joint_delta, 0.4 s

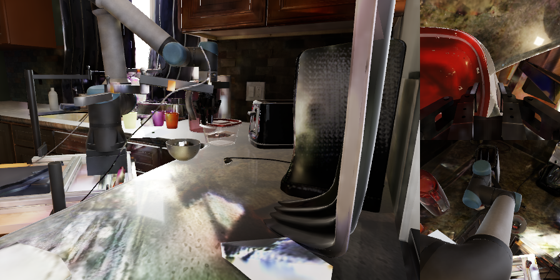R joints -202 -94 133 -128 -90 45, 395 -13 110, -1 0 -100, -92 -40 1, 24. Camera 85 -1141 294, 27 94 -22, 96 -27 1

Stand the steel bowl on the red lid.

R498482487531500498499
